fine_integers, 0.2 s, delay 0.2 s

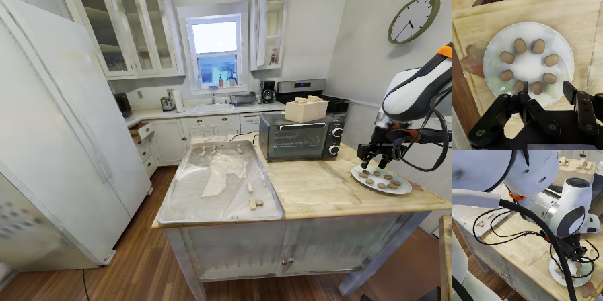R 304 -259 66, -2 1 -100, 72 69 -1, 59. Camera 298 483 428, 71 -53 -47, -63 -78 -7
30390,-25933,6624,-12229,-28666,21,5878

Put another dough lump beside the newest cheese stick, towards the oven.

29595,-29187,6356,-13271,-28449,-30,5912
